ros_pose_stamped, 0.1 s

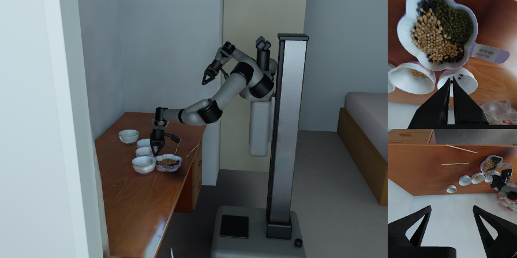R 279 -246 374, 57 6 -82, -1 100 7, 89. L 483 108 87, 15 4 -99, -27 96 0, 5. Camera 76 1790 845, 12 -93 -34, -99 -13 0
right_pose: {position: {x: 0.2789, y: -0.2461, z: 0.3743}, orientation: {x: 0.004, y: 0.954, z: 0.035, w: 0.299}}
right_gripper: {position: 0.0893}
left_pose: {position: {x: 0.4829, y: 0.1080, z: 0.0867}, orientation: {x: -0.136, y: 0.988, z: 0.011, w: 0.076}}
left_gripper: {position: 0.0054}

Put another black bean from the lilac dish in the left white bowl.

left_pose: {position: {x: 0.5133, y: 0.1186, z: 0.0828}, orientation: {x: -0.201, y: 0.977, z: 0.015, w: 0.075}}
left_gripper: {position: 0.0019}
